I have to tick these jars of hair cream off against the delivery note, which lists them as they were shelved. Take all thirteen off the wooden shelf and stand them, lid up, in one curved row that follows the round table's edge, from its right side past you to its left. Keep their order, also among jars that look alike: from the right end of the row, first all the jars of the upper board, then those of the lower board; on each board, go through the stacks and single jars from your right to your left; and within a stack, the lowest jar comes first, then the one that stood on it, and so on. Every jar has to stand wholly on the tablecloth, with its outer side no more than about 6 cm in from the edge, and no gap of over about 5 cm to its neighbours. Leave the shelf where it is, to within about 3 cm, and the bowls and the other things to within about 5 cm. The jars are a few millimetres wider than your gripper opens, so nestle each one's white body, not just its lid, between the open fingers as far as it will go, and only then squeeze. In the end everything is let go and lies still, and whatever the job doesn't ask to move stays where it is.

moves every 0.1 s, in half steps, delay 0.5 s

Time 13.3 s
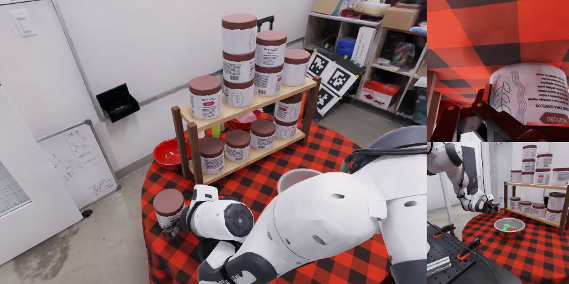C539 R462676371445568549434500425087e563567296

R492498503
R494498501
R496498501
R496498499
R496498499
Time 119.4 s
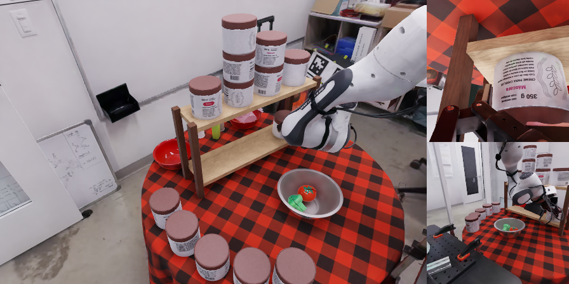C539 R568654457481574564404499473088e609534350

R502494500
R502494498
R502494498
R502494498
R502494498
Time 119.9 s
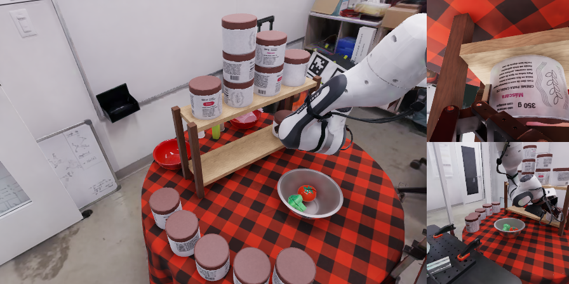C539 R567656459481574565404500473088e608537351

R502494498
R502494498
R502494498
R502494498
R501496496
R501498496
R501498496
R501498496
R501498496
R501498496
R501500496
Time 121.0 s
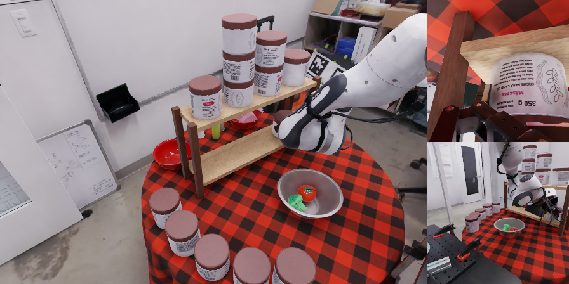C539 R567655459481573566404500473088e608537351

R501502496
R501504496
R501506496
R502506498
R500504500
hold
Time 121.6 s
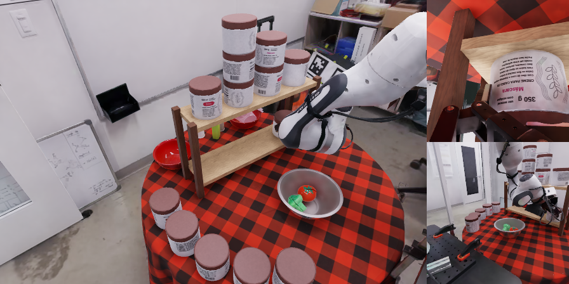C539 R567654459481573566404500473088e608537351

hold
R500502502500500500460
R500502502500500500460
R498502502500500500460
R499502504500500500460
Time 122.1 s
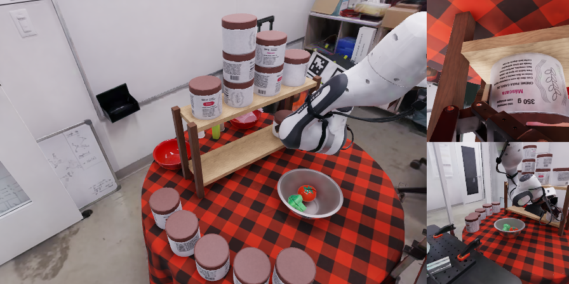C539 R567655458482573566404500473088e608537351

R502484498500498500460
R503466492
R513446466496486499490
R524426440492474497490
R538402410489460493490
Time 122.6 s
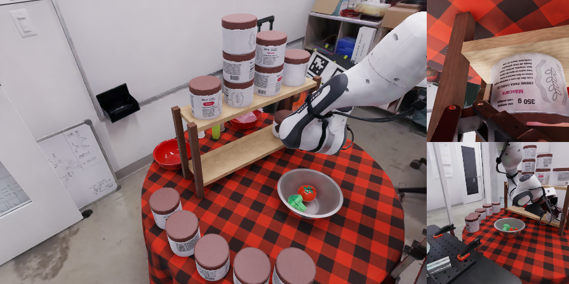C539 R567655458482573566404500473085e609536351

R553384387489450492490
R548402408493460491490
R550402396492456489490
R546406384492452487490
R533418378494446489490
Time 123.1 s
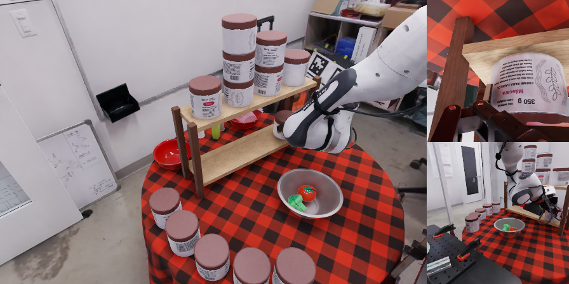C539 R568651453476576561406498466085e616529350

R533426380497444490490
R529444409501456492490
R520462416503456493490
R509474420505452495490
R498480413508446499490
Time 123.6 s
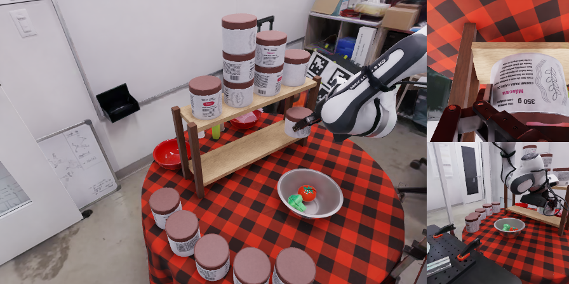C539 R575637435464580547418497443085e637511345

R498480411508444501490
R498484413508444503490
R494486414509444505490
R492486445509458507490
R488484445509460509490e589534487
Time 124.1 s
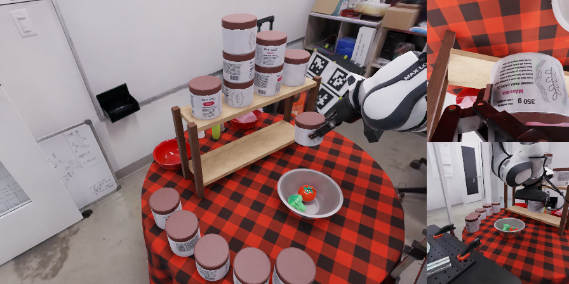C539 R578632416454583533439497421085e656504338

R486484441507458509490
R485484452507464509490
R488482445508464511490
R487482439508460513490
R486482443508464513490
